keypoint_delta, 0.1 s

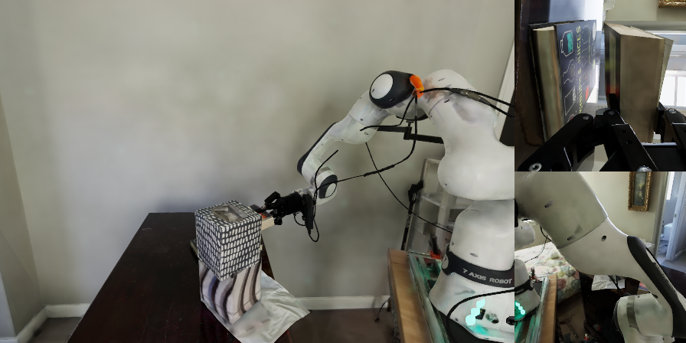R 27 417 889, -87 17 -46, -15 -99 -9, 32. Camera 522, 1 27 96, 100 -5 0

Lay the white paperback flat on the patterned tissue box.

R500425494499461486509523492
